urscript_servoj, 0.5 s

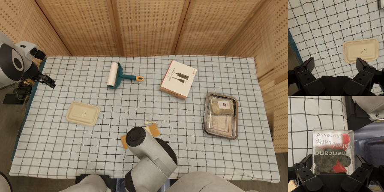R joints 27 -9 28 -166 7 137 95, 151 -50 65, -22 -28 -93, -97 8 21, 85. L joints 21 -2 6 -131 0 129 -2, 454 480 224, 0 0 -100, -28 -96 0, 85. Camera 164 18 871, 36 1 -93, 5 -100 1
servoj([0.4651, -0.1486, 0.4859, -2.8920, 0.1159, 2.3904, 1.6657]) # right
rq_move(0) # right
servoj([0.3617, -0.0388, 0.1059, -2.2884, 0.0024, 2.2518, -0.0322]) # left
rq_move(0) # left

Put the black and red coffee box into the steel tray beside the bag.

servoj([0.4699, -0.1920, 0.6058, -2.9911, -0.0386, 2.5589, 1.9489]) # right
